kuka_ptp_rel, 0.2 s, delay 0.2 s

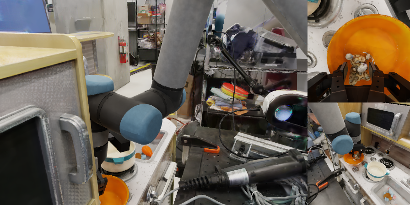R joints -192 -47 121 -171 -85 108, 550 43 62, 14 6 -99, -86 50 -9, 41. Camera 224 410 483, 35 -87 -36, -93 -37 0

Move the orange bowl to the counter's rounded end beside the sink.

PTP_REL {A1 -1.25, A2 -3.28, A3 3.05, A4 -0.54, A5 0.83, A6 -7.94}
GRIP(25.6)
